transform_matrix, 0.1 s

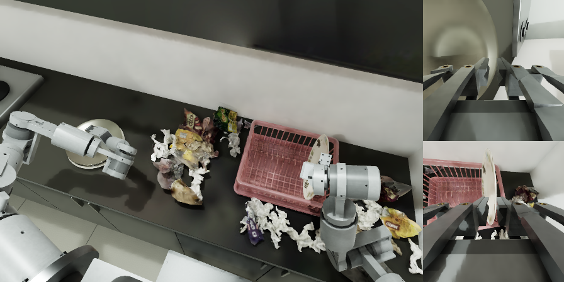R 475 -212 265, 57 -23 -79, -11 -97 21, 14. L 437 666 106, 28 81 -51, 17 48 86, 13. Camera 15 -10 981, 53 18 -83, 33 -94 0
right matrix: 0.816 -0.110 0.567 0.475 0.030 -0.972 -0.232 -0.212 0.577 0.206 -0.790 0.265; gripper: 0.014
left matrix: -0.944 0.173 0.280 0.437 0.329 0.481 0.812 0.666 0.006 0.859 -0.511 0.106; gripper: 0.013

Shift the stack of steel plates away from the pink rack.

right matrix: 0.857 -0.071 0.511 0.462 0.030 -0.982 -0.187 -0.229 0.515 0.176 -0.839 0.278; gripper: 0.025
left matrix: -0.947 0.178 0.267 0.459 0.321 0.530 0.785 0.731 -0.002 0.829 -0.559 0.106; gripper: 0.015
